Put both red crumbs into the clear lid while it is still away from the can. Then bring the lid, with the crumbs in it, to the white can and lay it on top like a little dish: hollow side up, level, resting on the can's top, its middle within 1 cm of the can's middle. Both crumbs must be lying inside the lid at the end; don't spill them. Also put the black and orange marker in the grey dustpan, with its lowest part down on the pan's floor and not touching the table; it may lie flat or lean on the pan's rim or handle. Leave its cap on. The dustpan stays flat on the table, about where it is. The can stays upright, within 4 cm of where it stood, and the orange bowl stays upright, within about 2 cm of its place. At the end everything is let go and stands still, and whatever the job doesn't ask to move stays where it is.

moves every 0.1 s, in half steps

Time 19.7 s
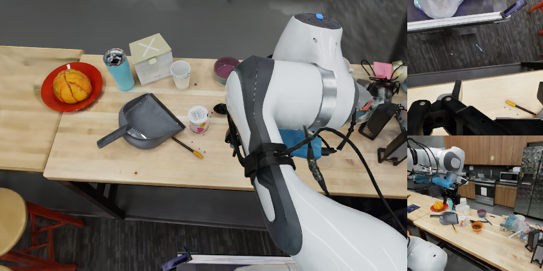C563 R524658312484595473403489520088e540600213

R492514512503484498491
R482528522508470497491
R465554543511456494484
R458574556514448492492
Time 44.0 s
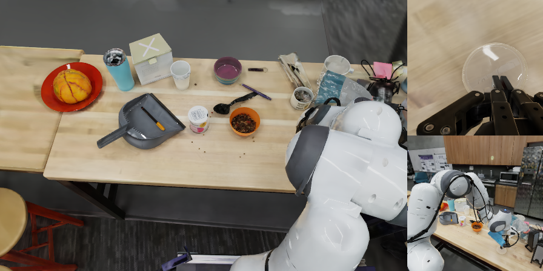C563 R606753355501600500414501550007e556608288

R497498502
hold
hold
hold
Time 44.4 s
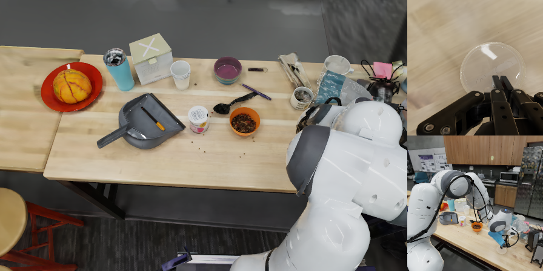C563 R606753356500600500414500551007e556608288

hold
hold
hold
hold
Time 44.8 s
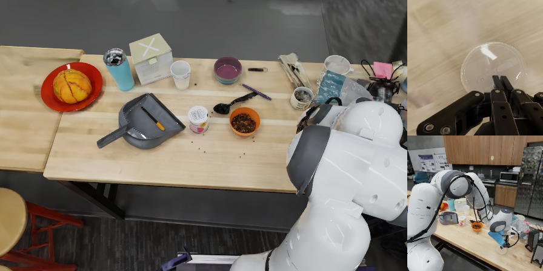C563 R606753356500600500414500550007e556608288

R499498498500498500514
R499496498500500500511
R499496498500500500511
hold
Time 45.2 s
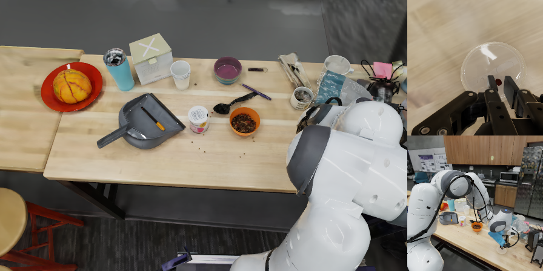C563 R606753356500600500413500550017e556608288

hold
hold
hold
hold
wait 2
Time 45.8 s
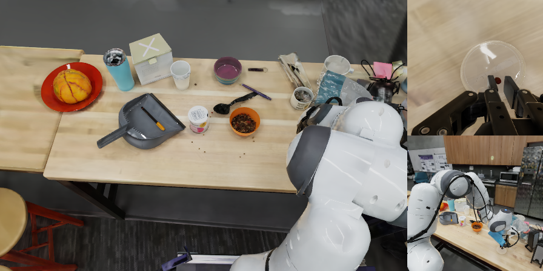C563 R606753356500600501413500550017e556608287

hold
R499500496
R499500496
R499500496
R499500496
R498480497
R498460497
R488426502499498498500
R479398506499494498500
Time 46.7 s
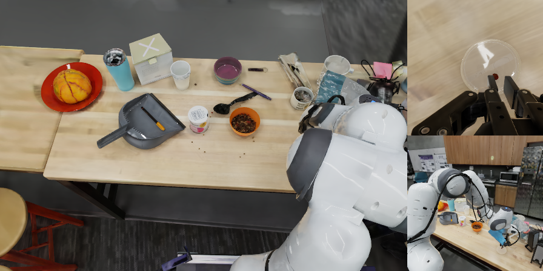C563 R605748356499600501413499549017e555606284

R434396527499492498500
R391406543499490498500
R355440559498490497500
R334472565498488497500
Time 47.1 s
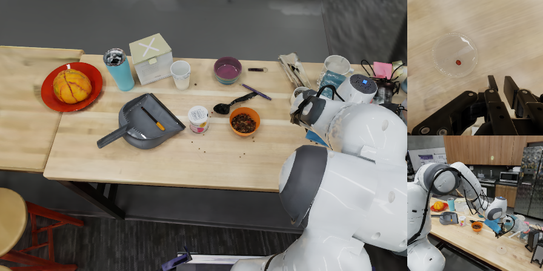C563 R590734363498600501410498543017e550601276

R330496568498488497500
R335506569496488495500
R342508571498488494500
R346506579498490494500
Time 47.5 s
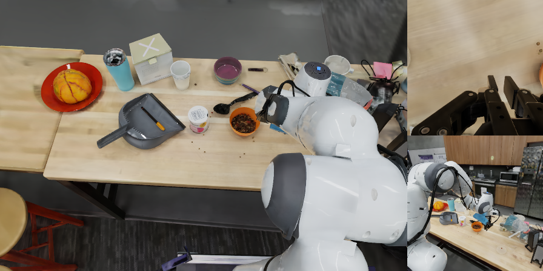C563 R563733372498600501407497536017e544601277

R346508586498490494500
R346512592498490494500
R346516596498488494500
R345520597496488495500
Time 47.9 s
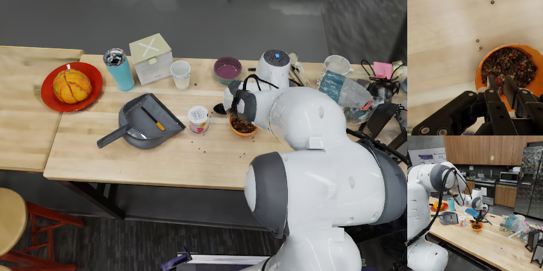C563 R537731382498600501404497528017e538603281

R343520599496488495500
R341522603498490494500
R349524599498490494500
R356526596498490494500
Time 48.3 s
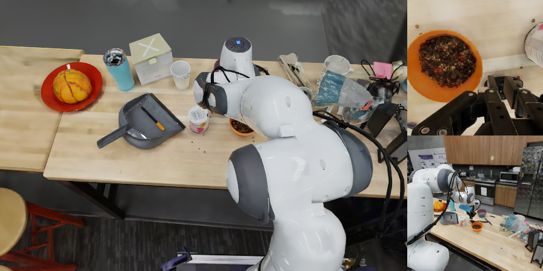C563 R513731393498600501402497521017e532608289

R382534583498490494500
R406538574498490494500
R441550557498492494500
R466556544498494494500
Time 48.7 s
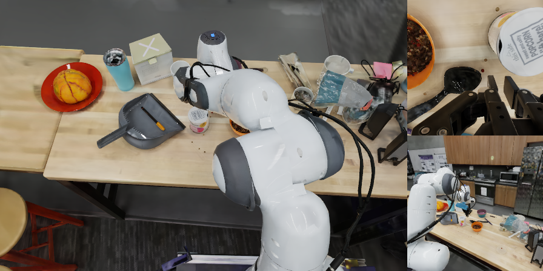C563 R499734400498600500401498515017e527614296

R485548532499498496500
R493536526
R495524522
R495518522
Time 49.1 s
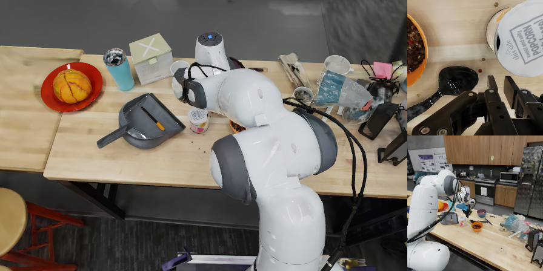C563 R498737401498600500401498514017e526617299

R495516519
R495518517
R496518514
R496516511
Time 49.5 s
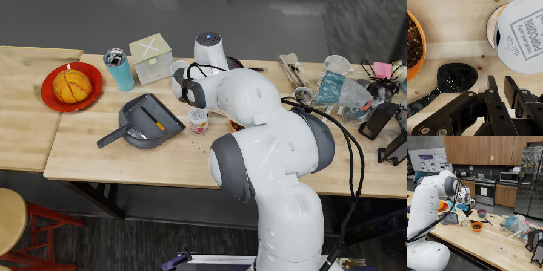C563 R498738403499600500401499513017e526618301

R496510508
R498502504
hold
R502494499
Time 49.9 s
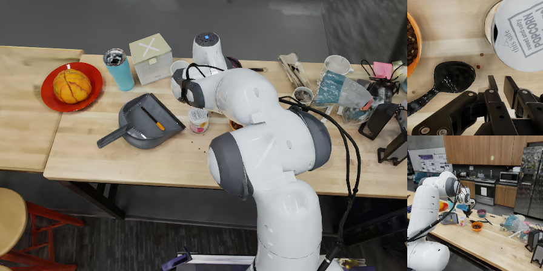C563 R497740404500600500401500514017e525619302

R502494496
R502496496
R502496496
R501496494
R501496494
R501496494
R501496494
R504498499499530498500
R505500503499560498500
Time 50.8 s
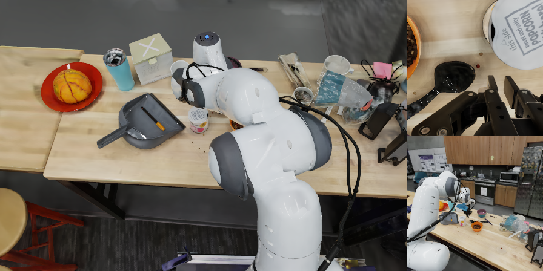C563 R497739404500600500402500521017e525619302

R509502511499582498500
R508502519500592500500
R503504526498598501500
R498508530500600503500
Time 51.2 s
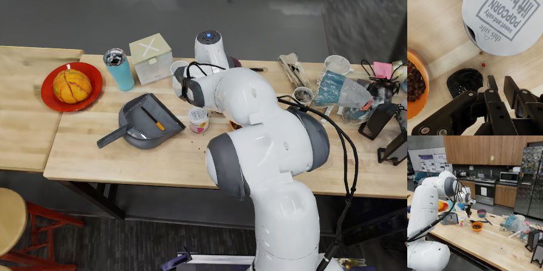C563 R500739406501600501422500562017e524619302

R498516532500602503500
R496524534500602503500
R494530528498602501500
R490532523498602501500
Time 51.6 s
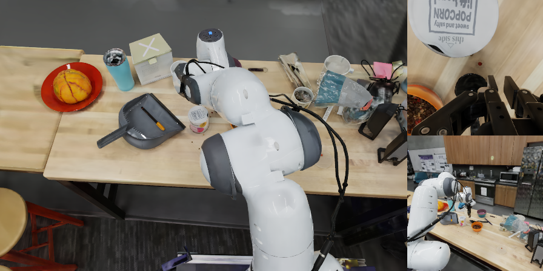C563 R501740409501600501463500593017e521622303

R488542517498572501500
R487552516500542503500
R489558511500520503500
R491562515500510503500
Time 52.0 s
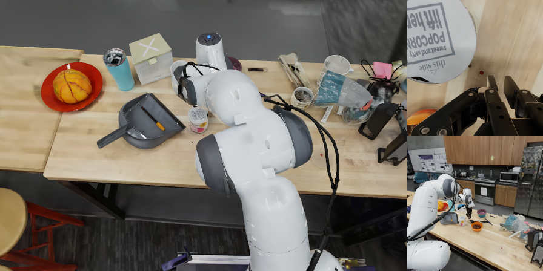C563 R501746408501600499485502599017e519624305

R493556511502506503500
R493548508504504502500
R493536501505504503500
R495526494505504503500
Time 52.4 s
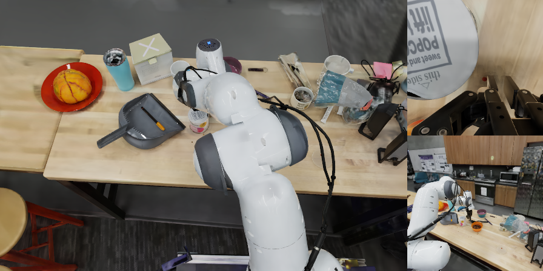C563 R501751407502600498486502599017e518627306

R494520487505502503500
R496514482
R496510482
R498504484
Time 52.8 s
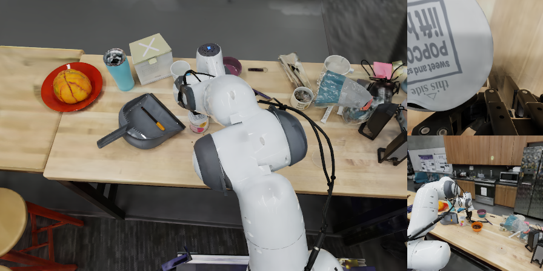C563 R501754405502600498486502599017e518627306

R497502487
R498500488504502505500
R497502492
R496504495
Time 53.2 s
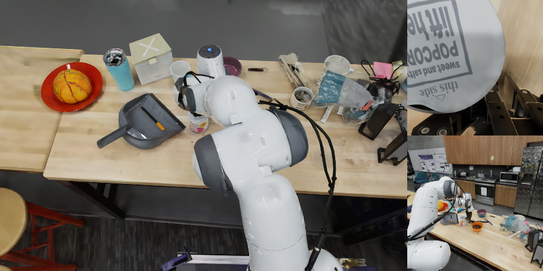C563 R502754404502600498486502599017e518626306

R495506497
R495506497
R496506498
R494506499
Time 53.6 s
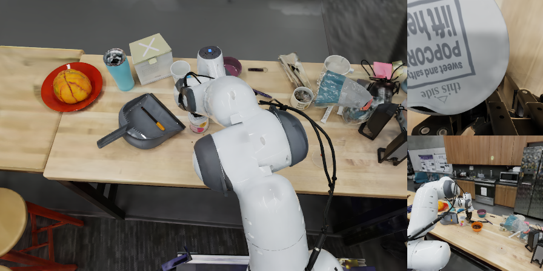C563 R502755404502600498486502599017e518626306

R494506499
R494506499
R494508499
R493508501
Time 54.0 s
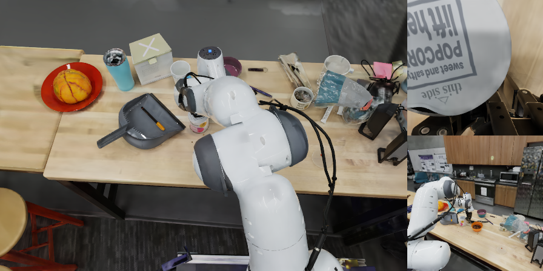C563 R502755404502600498486502599017e518626306

R493508501
R494506502
R494506502
R494506502
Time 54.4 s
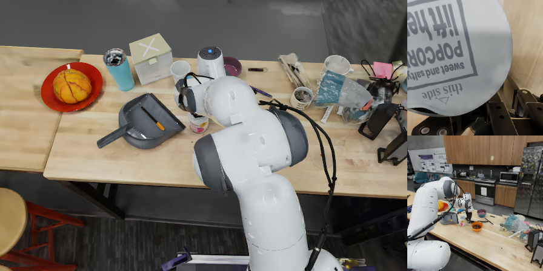C563 R502755404501600499487502599017e518626306

R494506502
R496506501
R498504501
hold
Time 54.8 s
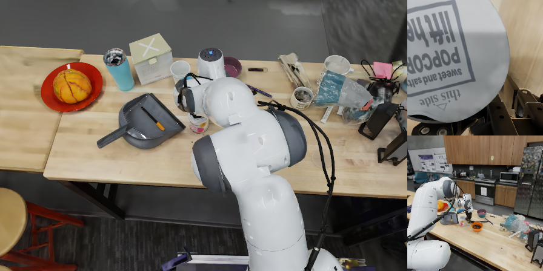C563 R501755404500600500488500599017e517626305

hold
hold
hold
hold
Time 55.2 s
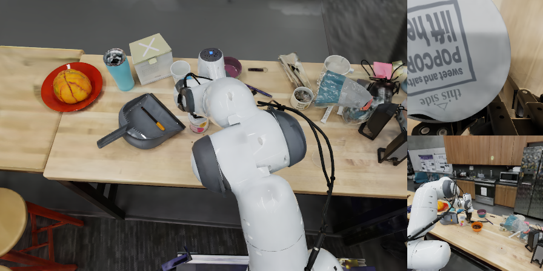C563 R501755404500600500487500599017e517626305

hold
hold
hold
hold
R502502499500502500482
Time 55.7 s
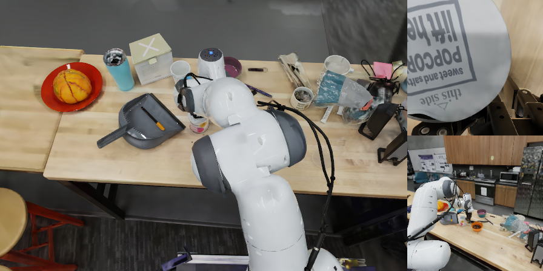C563 R501755404500600500487500599016e517626305

R502500499500502500482
R502500499499500498485
R500500500499500498495
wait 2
R498490504
R496478508
R496458511
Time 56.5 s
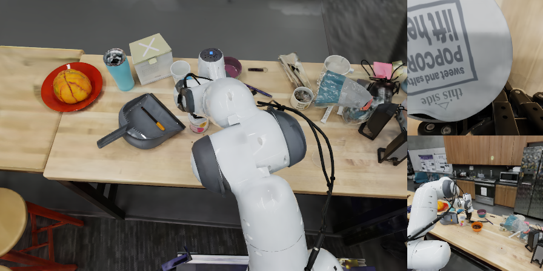C563 R501755404500600500487500599004e517626305

R496438514
R499404508
R503374498
R535380447
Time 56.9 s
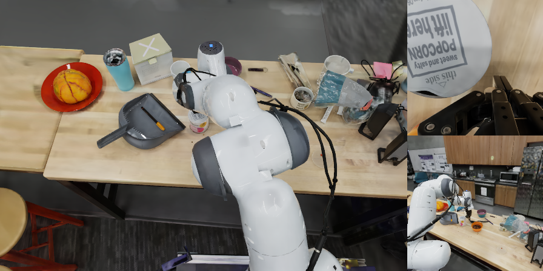C563 R501746405499600501487499599004e518622302

R565394398
R593428350496490498496
R608454320496480498496
R618468317499470498496
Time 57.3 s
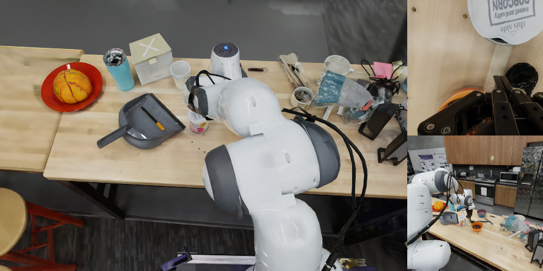C563 R513739389500600499483501599004e524610290

R625472322502466499496
R645472355503464500496
R663470387504464502496
R676470417504464502496
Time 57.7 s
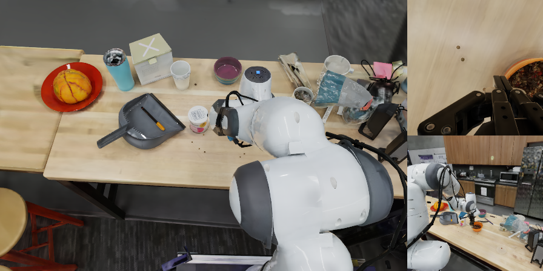C563 R535739369500600498467502594004e534601278

R684470436506464501496
R684474446504462499496
R682476453504462499496
R682476456504462499496
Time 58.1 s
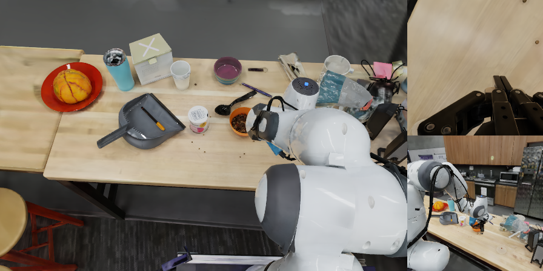C563 R563738359499600499451501587004e542599272

R681478458503462498496
R683480460503462498496
R682482463504464499496
R655508474503464500496
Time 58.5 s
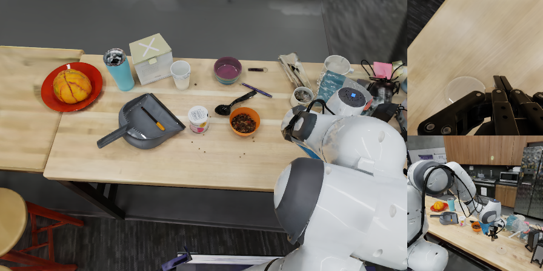C563 R590737351499600499436500577004e548599271

R631534485503464500496
R587558503500464497496
R551572516499464496496
R525568526499464496496
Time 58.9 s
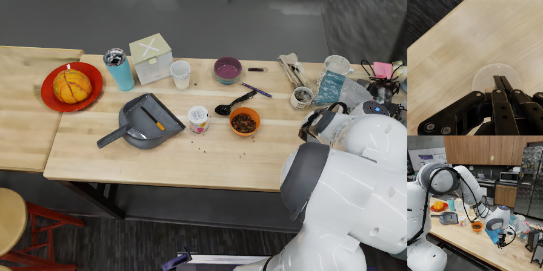C563 R603745346499600500424499565004e551601277

R514558530500464497496
R514540530500470497496
R517526528502476499496
R515514526503486500496
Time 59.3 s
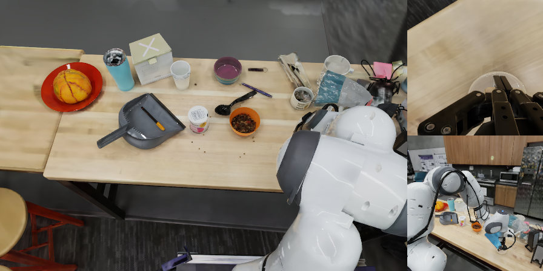C563 R602752347500600499416501554004e551605284

R515508526503492500496
R514502524
R513498526
R511496524
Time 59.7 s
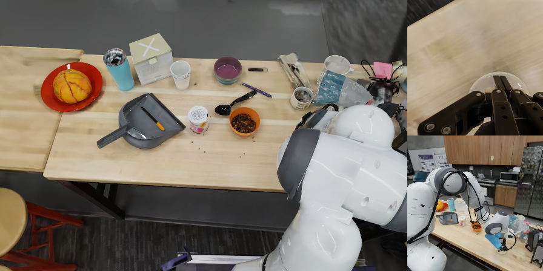C563 R603754347500600499414501552004e552606286

R510494525
R510494525
R510494523
R508496514
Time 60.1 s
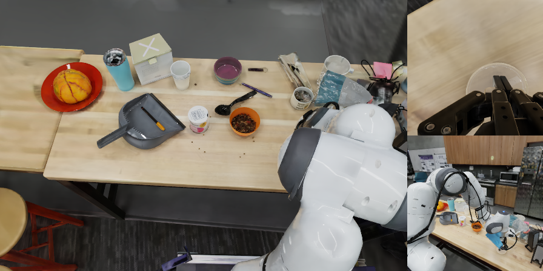C563 R604753349500600500414500551004e552606286

R504500505
hold
R496500498
R496500498
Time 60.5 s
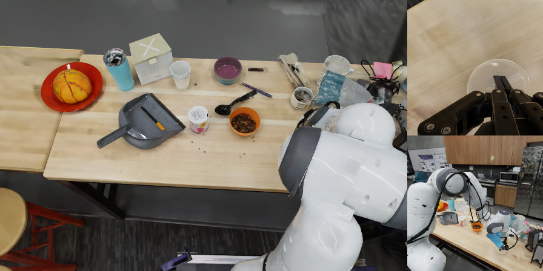C563 R605753350500600500414500551004e552607287

R496498498
R496498498
R498498497
R498498497
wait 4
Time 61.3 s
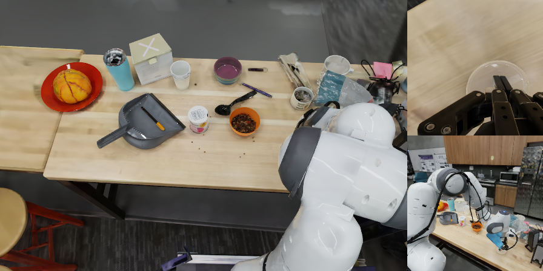C563 R604753350500600500414500551004e552607287

R500496500500500500514
R500496500500500500513
R500496500500500500513
R500496500
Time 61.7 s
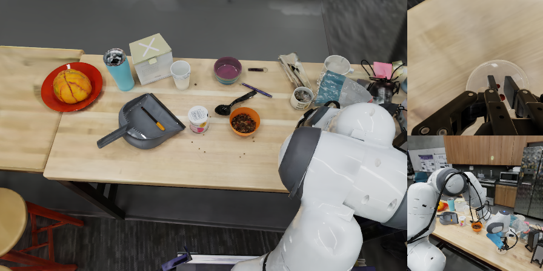C563 R604753350500600500414500551018e552607287

hold
hold
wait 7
R499494498
R499488498
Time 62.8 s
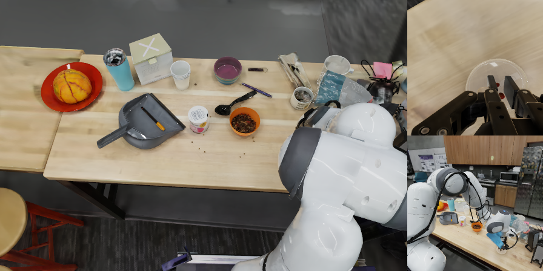C563 R604753350500600500414500551018e552606286

R500486500500500500540
R502488503500500500540
R507492505499500498540
R508496507499500498540
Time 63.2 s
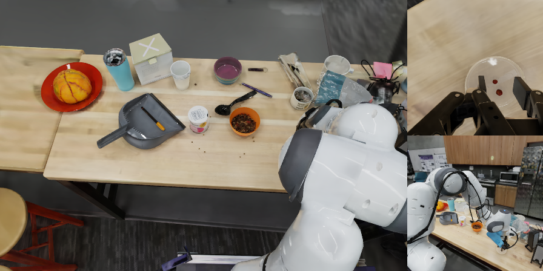C563 R604751351499600500414499551044e552606285

R509502508499500498540
R509504508499500498539
R508508507499500498529
R508512507499500498519
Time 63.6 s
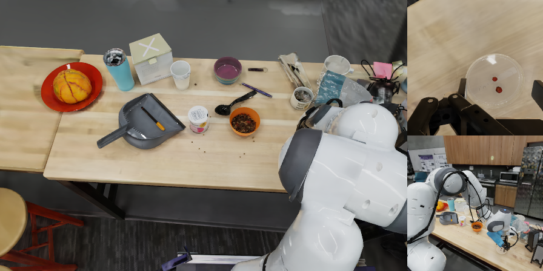C563 R605751351499600501414499551084e552606285

R508518507499500498509
R508526507
R508532507
R508538507
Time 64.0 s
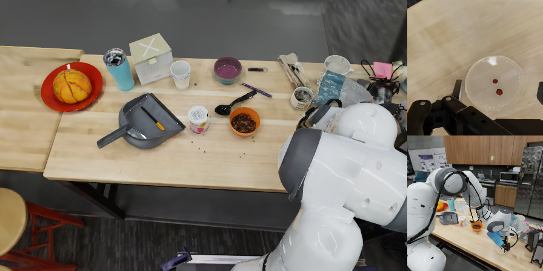C563 R604752351499600500414499551088e552606286

R509538508
R511536511
R513532513
R514528514
